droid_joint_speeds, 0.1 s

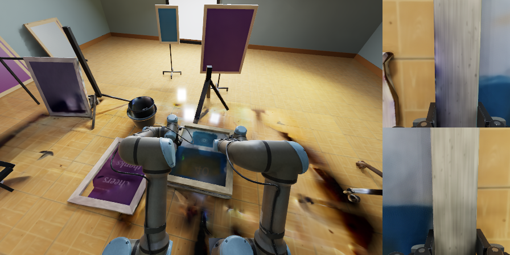R joints -92 -126 -101 -44 91 12, 610 -381 131, 0 0 -100, -24 -97 0, 46. L joints -92 -137 -79 -55 91 11, 716 71 135, 0 -1 -100, -23 -97 1, 46. Camera -59 -42 1145, 70 -2 -71, -1 -100 2

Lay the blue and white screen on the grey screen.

[0.00, -0.02, 0.00, 0.02, 0.00, 0.00, 0.93, 0.00, -0.01, 0.01, 0.01, 0.00, -0.01, 0.94]
